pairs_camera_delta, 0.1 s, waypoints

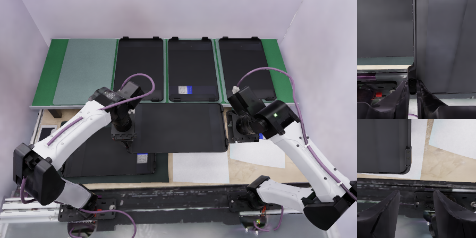R 193 65 830, -8 11 99, 100 -5 8, 41. L -179 82 877, -2 37 93, 100 -2 3, 10. Camera 963, 3 -50 -87

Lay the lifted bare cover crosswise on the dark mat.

R: position x=-4 y=-1 z=+8 rotation rx=+1.3 ry=+1.5 rz=+2.0 grip=-1 | L: position x=+6 y=+3 z=-4 rotation rx=-0.9 ry=+2.6 rz=-1.4 grip=-10
